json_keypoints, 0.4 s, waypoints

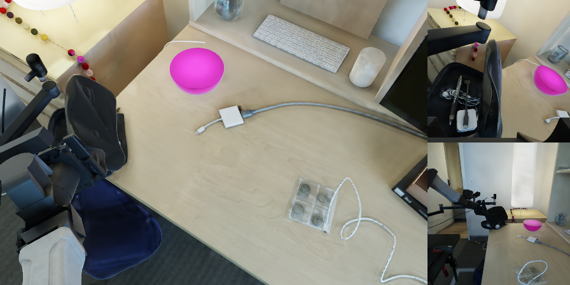R 298 402 152, 76 51 -40, 65 -67 37, 50. Camera 152 23 774, 43 26 -87, 51 -86 0
{"arm": {"points": [206.5, 340.5, 199.9, 275.1, 425.7, 139.3, 320.5, 378.8, 165.5]}}

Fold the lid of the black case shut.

{"arm": {"points": [224.1, 278.7, 226.8, 276.8, 369.9, 165.1, 312.1, 342.4, 171.1]}}
